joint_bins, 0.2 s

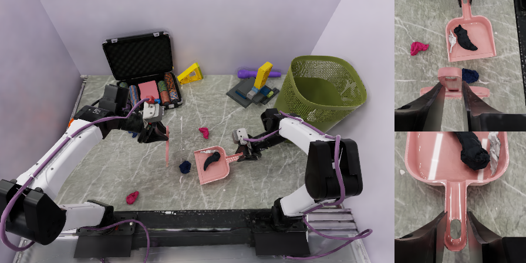R joints 5 91 52 -57 -50 -97, 231 -177 80, -11 77 -63, 99 16 2, 26. L joints -17 75 64 -42 58 50, 244 91 233, 4 -91 -42, -100 -3 -2, 22. Camera -124 7 858, 52 -3 -86, -2 -100 2

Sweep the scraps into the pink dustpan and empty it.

122 110 111 131 127 133 0 129 142 140 112 133 148 0
